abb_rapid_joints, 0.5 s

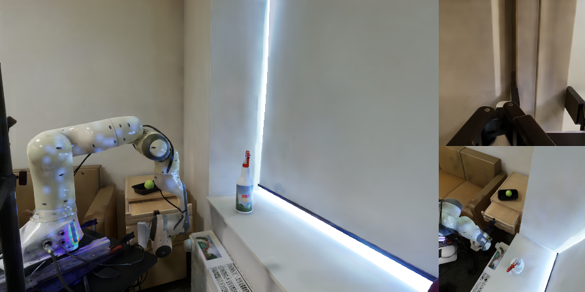R joints -28 77 4 -107 104 91 -96, 525 50 -66, 66 75 2, -1 -2 100, 52. Camera -383 -814 522, 89 44 -13, 45 -89 2
MoveAbsJ [-28.5,76.7,3.5,-107.3,103.8,91.0,-95.9], vmax, fine, tool0;
g_MoveTo 52.3;

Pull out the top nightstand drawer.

MoveAbsJ [-29.7,75.4,1.3,-109.2,101.5,90.1,-95.9], vmax, fine, tool0;
g_MoveTo 12.3;
